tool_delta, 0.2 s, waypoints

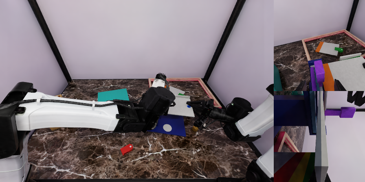R 253 428 399, -87 0 50, 0 -100 0, 5. L 91 343 372, 33 29 90, 94 0 -35, 40. Camera 581, -1 65 76, 100 1 0

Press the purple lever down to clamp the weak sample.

R499498503500500500495 L500500500500500500501
